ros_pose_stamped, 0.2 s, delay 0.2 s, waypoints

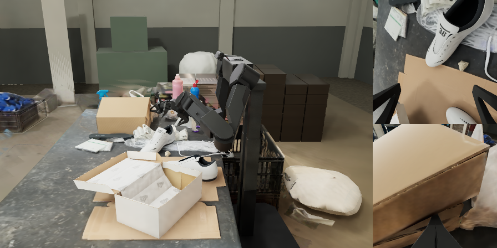R 490 -334 123, 86 -38 -34, -40 -91 0, 0. L 386 154 216, 52 -29 -80, -85 -10 -52, 99. Camera 484 1844 811, -10 -93 -34, -99 11 0
right_pose: {position: {x: 0.4902, y: -0.3340, z: 0.1232}, orientation: {x: 0.801, y: -0.168, z: 0.561, w: 0.120}}
right_gripper: {position: 0.0000}
left_pose: {position: {x: 0.3861, y: 0.1538, z: 0.2155}, orientation: {x: -0.677, y: 0.664, z: -0.306, w: 0.083}}
left_gripper: {position: 0.0992}

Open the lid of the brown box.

right_pose: {position: {x: 0.5007, y: -0.3032, z: 0.2192}, orientation: {x: 0.758, y: -0.111, z: 0.636, w: 0.097}}
left_pose: {position: {x: 0.4128, y: 0.1063, z: 0.1919}, orientation: {x: -0.568, y: 0.803, z: -0.167, w: 0.067}}
